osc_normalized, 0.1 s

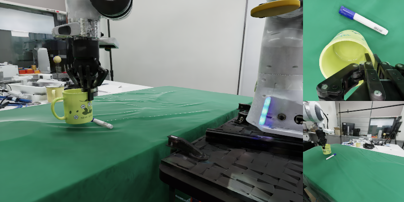R 444 307 113, 0 -1 -100, -90 -44 0, 6. Camera -111 648 236, 65 -73 -21, -75 -66 1

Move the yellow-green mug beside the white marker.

[-0.002, 0.011, -0.020, -0.003, -0.006, 0.055, 0.99]
